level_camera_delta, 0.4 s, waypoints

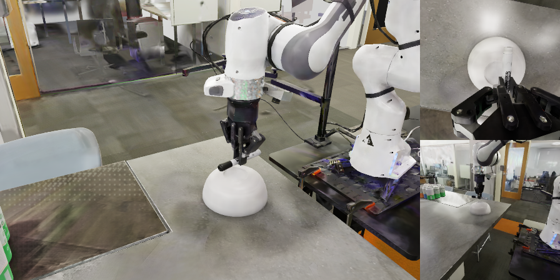R 75 460 764, 0 100 2, 61 1 -79, 15. Camera 582, 0 47 88, 100 0 0

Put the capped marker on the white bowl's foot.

R489532512499499500485
